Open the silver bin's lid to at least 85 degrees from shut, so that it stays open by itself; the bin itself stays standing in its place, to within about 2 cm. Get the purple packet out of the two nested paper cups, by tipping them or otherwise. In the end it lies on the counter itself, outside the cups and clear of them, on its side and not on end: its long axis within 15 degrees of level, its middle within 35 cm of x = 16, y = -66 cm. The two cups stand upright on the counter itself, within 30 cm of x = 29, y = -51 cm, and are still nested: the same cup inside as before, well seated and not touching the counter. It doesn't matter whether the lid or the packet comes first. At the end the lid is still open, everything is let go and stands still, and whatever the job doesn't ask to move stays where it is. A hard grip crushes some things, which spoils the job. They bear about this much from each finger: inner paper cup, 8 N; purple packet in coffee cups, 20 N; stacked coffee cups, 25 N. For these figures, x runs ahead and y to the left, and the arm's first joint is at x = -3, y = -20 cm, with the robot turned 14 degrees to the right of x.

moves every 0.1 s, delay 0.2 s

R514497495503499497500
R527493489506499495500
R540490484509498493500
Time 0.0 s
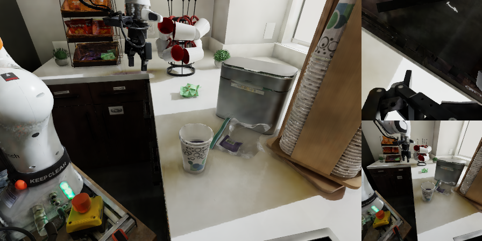C533 R459563432491599486432504573089e407460342

R534490483508498494500
R535489481508497493500
R536488480509496491500
R540487479510496490500
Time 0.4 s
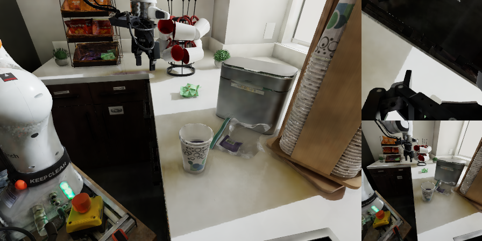C533 R469561429496600493432502573089e406460339

R530490482508497492500
R531489481508497492500
R534489481509496492500
R541488479510496491500
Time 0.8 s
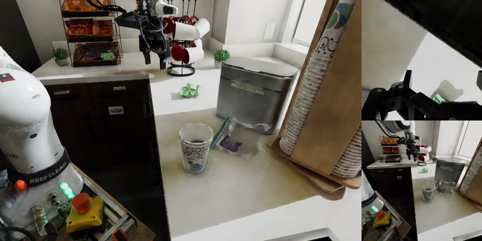C533 R480558425503600501431501572089e404460335

R532490482508497493500
R533490481508497492500
R534489482508496491500
R540488480509496490500
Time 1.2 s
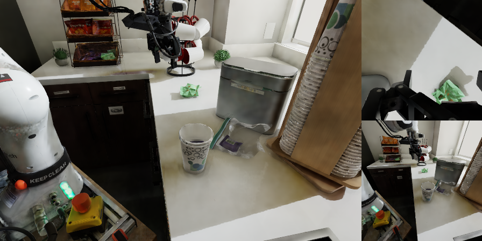C533 R490556421510599510430500571089e403461331

R530490482507496492500
R532490481507497492500
R534488482508496492500
R540487481509496491500
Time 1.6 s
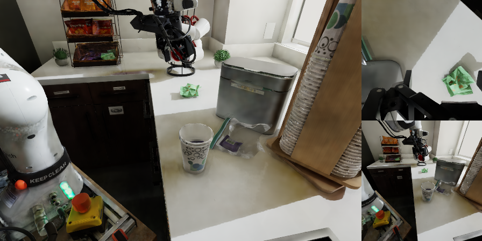C533 R501553417516597518428499570089e402461329

R530490484507497493500
R530490484508497493500
R532489485509496492500
R538487484511496491500
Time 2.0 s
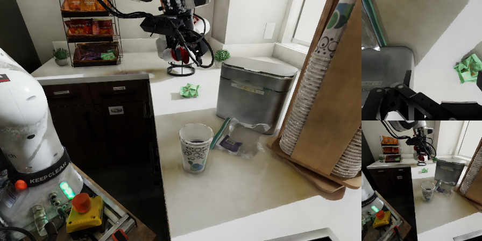C533 R511550412523594525427500568089e403461327

R528490487509497493500
R529491488509497494500
R532490490509496493500
R539489488510496492500
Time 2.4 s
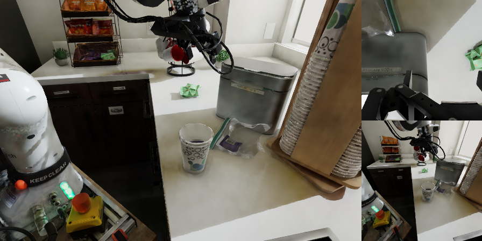C533 R522547407530590533426500567089e404461325

R531492491508497493500
R535491490508497493500
R539488491508496492500
R543486490509496492500
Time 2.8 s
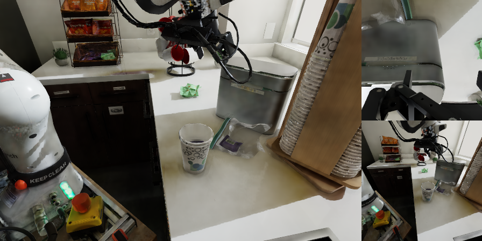C533 R530545402535584541425499566089e407462323

R537488491507497493500
R535489493505498493500
R531489495505498494500
R529490496504498494500
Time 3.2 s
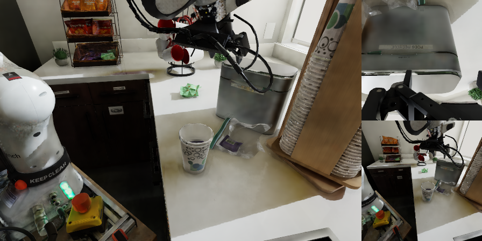C533 R539543398538578549423498564089e412462321

R527490496504498495500
R524491496503498495500
R521492497503498495500
R519492498502498495500
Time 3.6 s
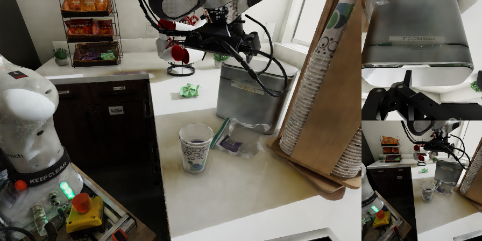C533 R545541397540575553422498563089e415463321

R518493498502499496500
R517492498502499496500
R518492498502499496500
R515493499501499496500
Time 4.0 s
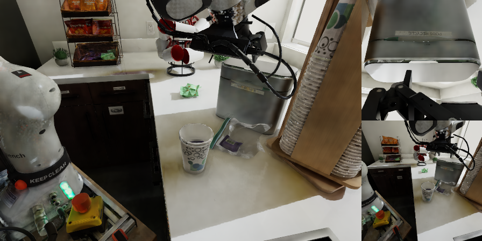C533 R548540396542573555422498562089e417463320

R512494499500499497500
R510495500
R509495501
R508496501
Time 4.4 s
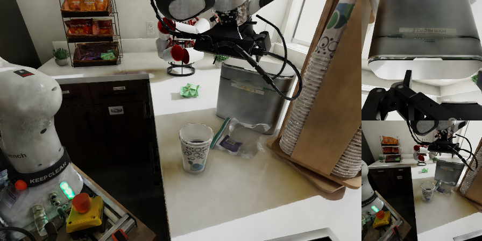C533 R550540395542572556421498562089e418463320

R508496500
R507496500
R505497500
R503499500
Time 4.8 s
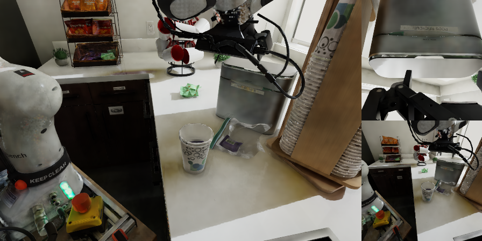C533 R551539395543571556421500561089e419463321

hold
hold
hold
hold
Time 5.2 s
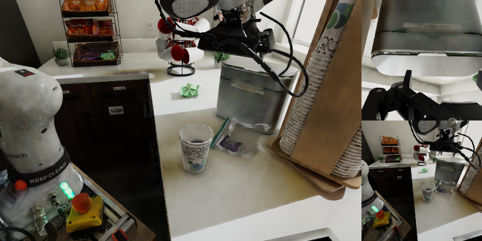C533 R552539395543571555421500561089e419463321

hold
R499512493501502500460
R500525487501504500460
R502538491500504500460
R502546500500502500460
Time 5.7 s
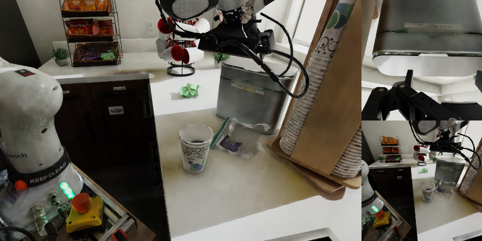C533 R553540394545570555422500563076e421463322

R504543509499501500460
R507538515499500500460
R508526515499500500460
R510516513499500500464
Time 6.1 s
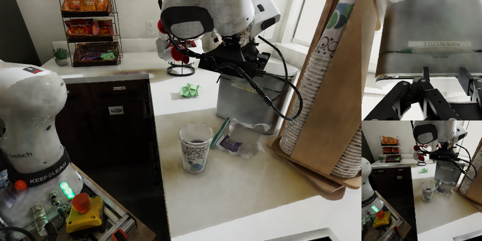C533 R554553394545570555423499564036e426464324

R511504510499500500473
R510499507500500499483
R507495505500500499493
R504494503
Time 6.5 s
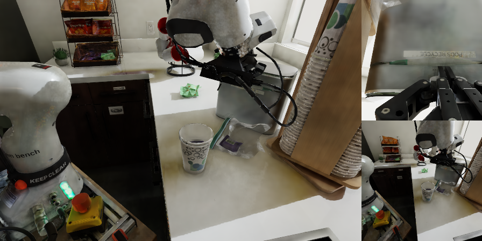C533 R557557398545571554424500564000e431464328

R501492501
R500491501
R500487501
R500485501
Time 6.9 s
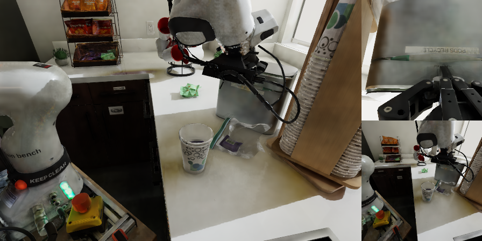C533 R558556398546571554424501565000e431464330

R500482503
R499481504
R501476508501499503500
R504471512501499503500
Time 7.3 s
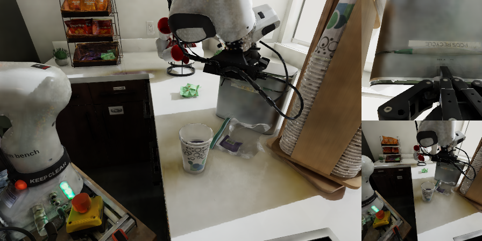C533 R559553398548570553424503565000e430463330

R508463517501499503500
R511457520
R515455526
R519456529500500503500
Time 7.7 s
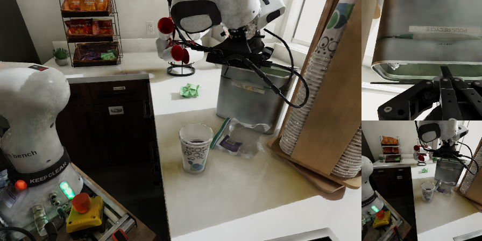C533 R561544401547569554423502564000e428463331

R523463532499500503500
R525471534498500503500
R522481529498501503500
R522489527497501503500
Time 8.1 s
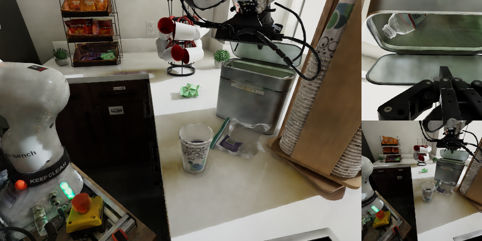C533 R567531409547568556423500564000e429462340

R520495524497500502500
R519498521497500502500
R517500516497500502500
R512502510497500503500
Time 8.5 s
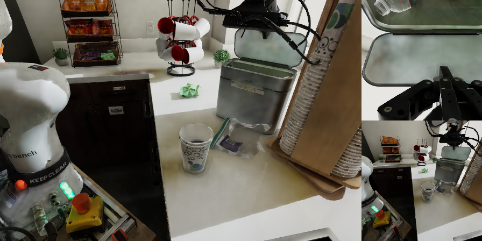C533 R573527418547568556423500564000e430464354

R510504507498499503500
R509505506499499503500
R508506506500499503500
R508506506500500503500
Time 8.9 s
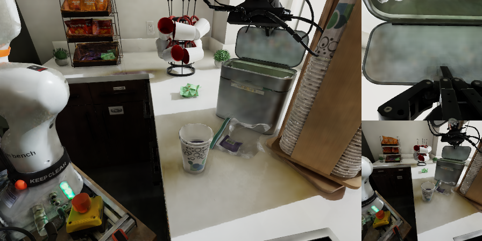C533 R576526421548570554424502564000e431466363

R507506506500500503500
R507507506500499503500
R506507505500499504500
R504506503500499504500
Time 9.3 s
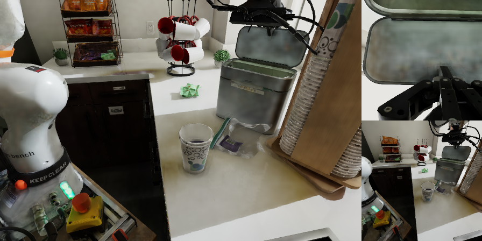C533 R578526424548569554424503565000e432467367

R502506501500499504500
R501506499501500504500
R500506499501500504500
R500506498501500504500
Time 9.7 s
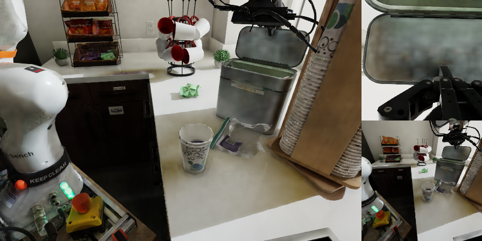C533 R579526425548570553423503564000e433468369

R500506498501500504500
R500505498501500503500
R500503499
hold
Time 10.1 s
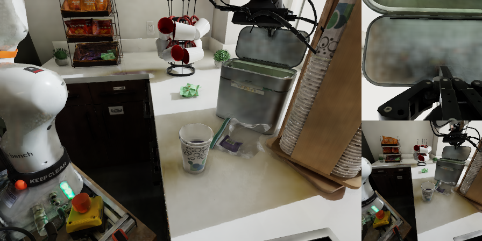C533 R579528424546570554423501564000e434469369

hold
hold
hold
hold
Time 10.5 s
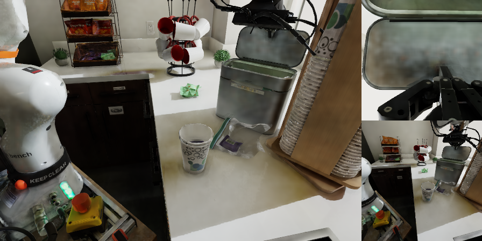C533 R579528424545571554423500564000e434469368

hold
R489500488494498501540
R479499477488497502540
R472499472485496502540
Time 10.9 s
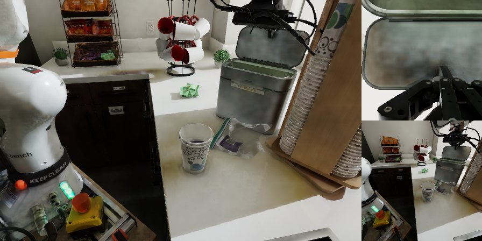C533 R579528424545571554423501564003e433468368

R462501472483494504540
R454507472482492505540
R450514475480491507540
R448519479480490507540
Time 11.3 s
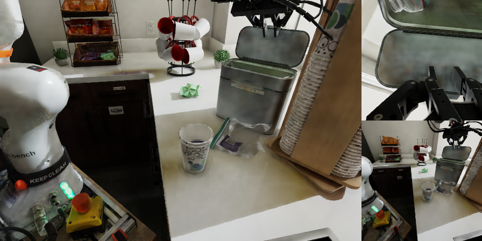C533 R573526415544582537422514561040e431466361

R448522484480489508539
R450522487481489508530
R451519490480489507521
R453518489479489506512
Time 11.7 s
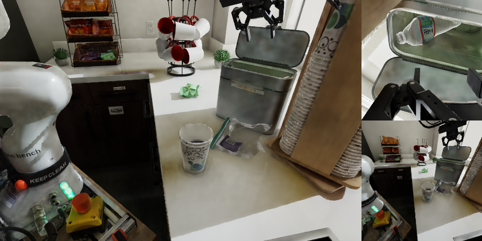C533 R561530407536592517417523551077e429463348

R455518488477489505500
R456518487477490505500
R456518486476490505500
R457518486476490505500
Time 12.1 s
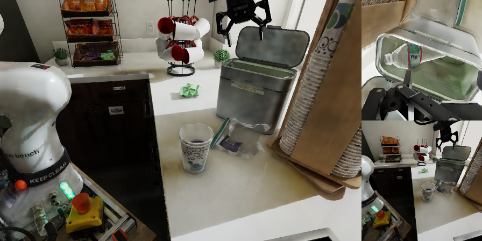C533 R550534403530595496412529537089e428462342

R457518485476490505500
R458518485476490505500
R458517484476489504500
R459517484475489504500
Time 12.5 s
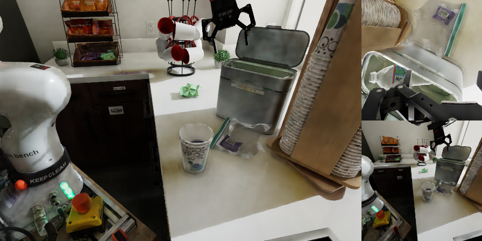C533 R538538398526593473408532522089e427462343

R460519483475489504500
R461521483475489504500
R464526480475489504500
R466531479475489504500
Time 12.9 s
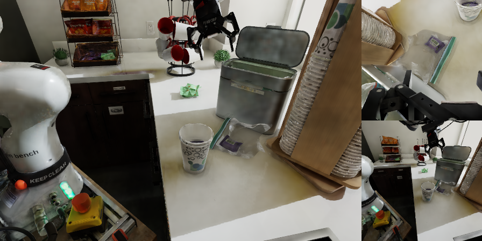C533 R527542393524584451405531507089e426462345

R470536477475490505500
R473539477475490505500
R481532482480491503500
R483532482481490503500
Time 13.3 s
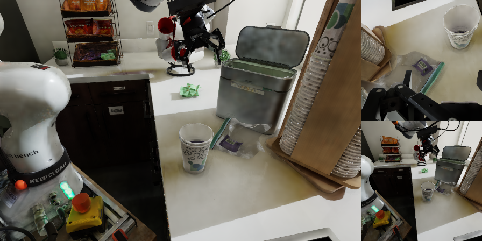C533 R518551385524571434404526493089e425462349

R484534481481490503500
R485532482483491504500
R484535481482491504500
R484537480481490504500
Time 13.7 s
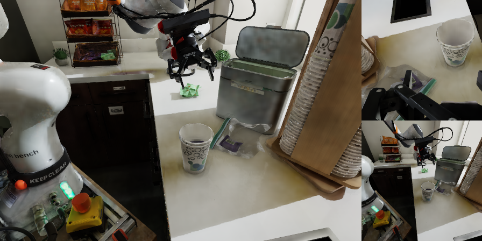C533 R514560379526558423404521484089e424463356

R486534483483490503500
R486537483482490504500
R488538484483490503500
R489537485484490503500
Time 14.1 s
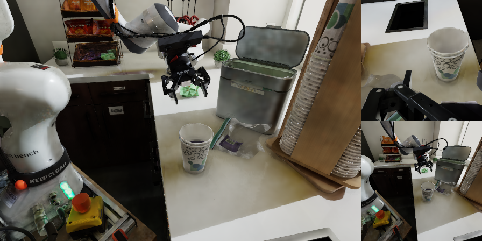C533 R510568372527544414404514476089e424465365

R493529490489492502500
R494525492491492502500
R496522494493493502500
R496521494494493503500
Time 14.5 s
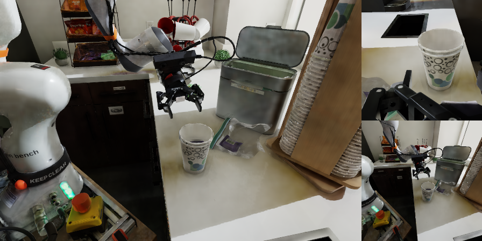C533 R506576368530530410405507471089e423469375

R496520495495493503500
R496518495496494502500
R496517496497494502500
R497516496498494502500
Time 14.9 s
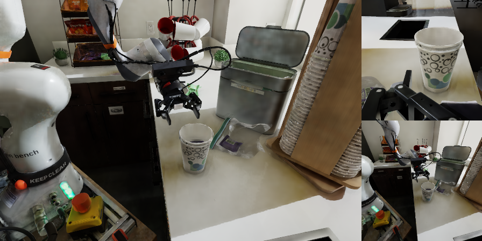C533 R505580365532524408405504468089e423472381

R497516496498494502500
R497515496498495502500
R497513497500495502500
R498511499501495502500
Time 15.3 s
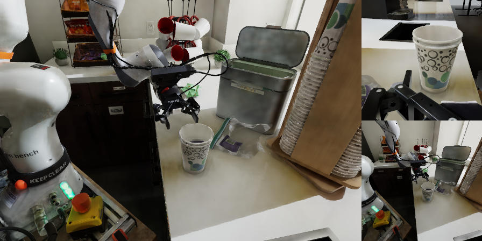C533 R504583364533519408406501466089e422474385

R499509499502496502500
R499508500503496502500
R499508500503496502500
R499508500503496502500
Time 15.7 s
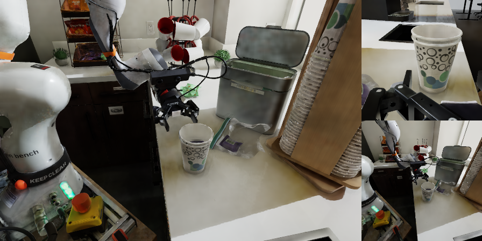C533 R504583364534518408406501466089e422475387

R498506500502497502500
R497503499502498501500
R498501500
R498499500
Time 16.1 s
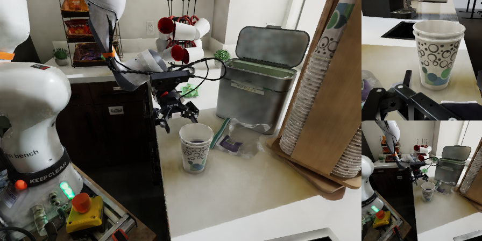C533 R504586364536519409407500463089e422475386

R499498501
hold
hold
hold
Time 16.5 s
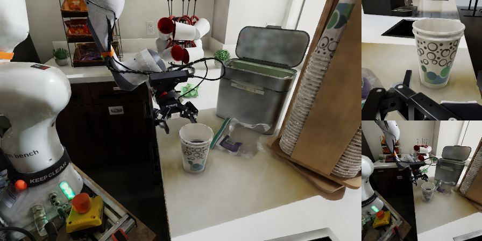C533 R504586364537521409407500462089e422474385

hold
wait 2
R507503486
R513506473
R514507471
